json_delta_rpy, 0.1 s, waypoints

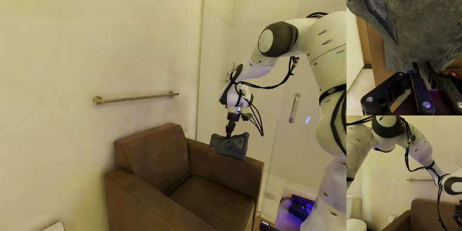R 468 -431 103, 12 2 -99, -5 100 1, 17. Camera 125 533 440, 64 -74 -21, -75 -66 3

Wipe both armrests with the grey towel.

{"arm": {"position": {"x": 46.7, "y": 38.3, "z": -36.4}, "rotation": {"roll": -0.6, "pitch": -2.8, "yaw": -0.9}, "grip": 0.00}}
